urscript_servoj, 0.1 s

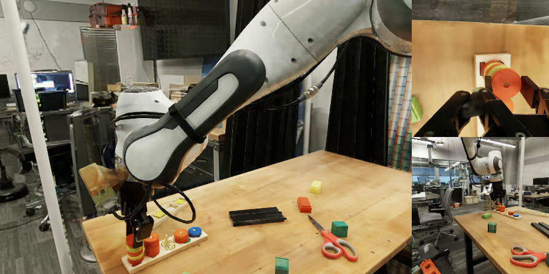R joints 4 22 14 -110 -11 142 124, 640 193 71, 17 4 -98, 97 -16 16, 35. Camera 123 459 447, 70 -67 -25, -70 -71 -2
servoj([0.0619, 0.3912, 0.2497, -1.9236, -0.1965, 2.4789, 2.1560])
rq_move(143)

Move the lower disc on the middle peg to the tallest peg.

servoj([0.0706, 0.4590, 0.2496, -1.8118, -0.1886, 2.3702, 2.1524])
rq_move(255)
